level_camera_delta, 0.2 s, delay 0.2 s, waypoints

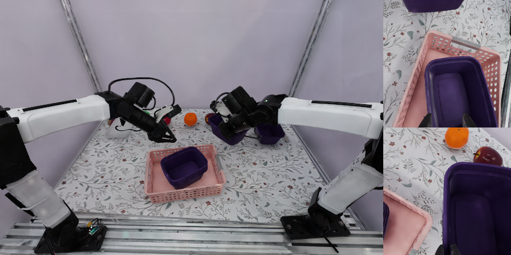R 117 445 532, -29 74 61, 78 -19 60, 5. L -80 437 478, 71 70 8, 34 -23 -91, 28. Camera 638, -1 63 78, 100 2 0

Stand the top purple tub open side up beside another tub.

R540490564504534500495 L507534512503480502501
